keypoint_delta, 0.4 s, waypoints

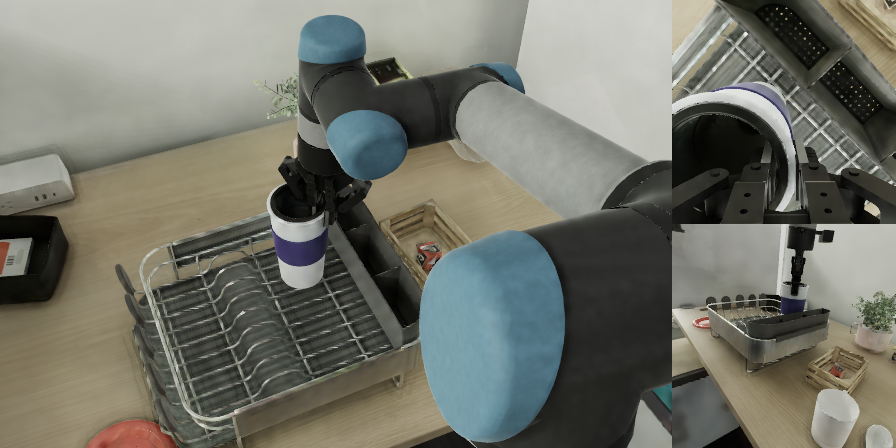R -18 752 726, -5 100 3, 93 6 -36, 11. Camera 972, 0 73 68, 100 0 0

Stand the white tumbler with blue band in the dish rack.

R500510501475499508525502489
